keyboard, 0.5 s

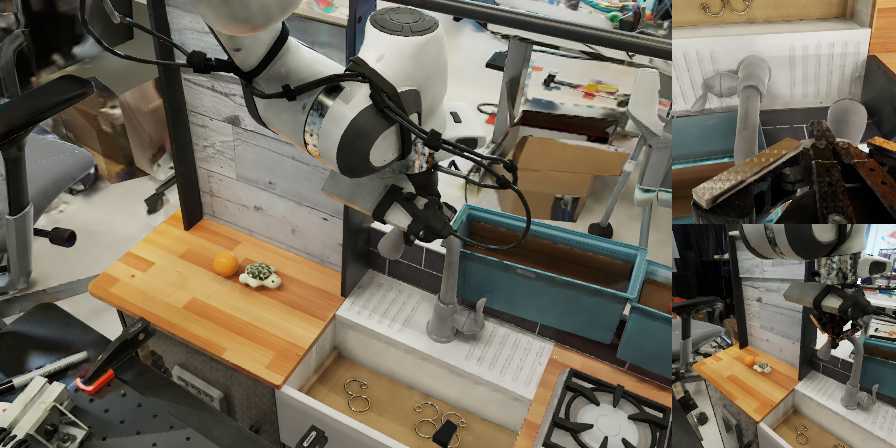R 104 582 660, 11 98 17, -83 -1 55, 1. Camera 882, 0 65 76, 100 0 0

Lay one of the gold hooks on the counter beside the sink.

> a26 f59 s34 k3 q9 j2 x1
